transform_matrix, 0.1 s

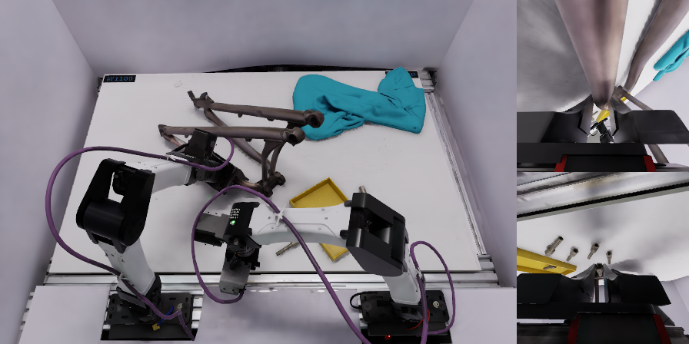R 163 67 65, 19 1 -98, 16 99 4, 17. L 337 91 30, 35 -43 -83, 66 -52 55, 30. Camera -176 24 953, 51 1 -86, 0 -100 -2
right matrix: -0.970 0.157 0.187 0.163 0.162 0.987 0.010 0.067 -0.183 0.040 -0.982 0.065; gripper: 0.017
left matrix: 0.667 0.657 0.351 0.337 0.738 -0.516 -0.435 0.091 -0.105 0.549 -0.829 0.030; gripper: 0.030

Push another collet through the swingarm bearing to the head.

right matrix: -0.928 0.294 0.228 0.202 0.319 0.945 0.077 0.053 -0.193 0.144 -0.971 0.068; gripper: 0.000
left gripper: 0.000
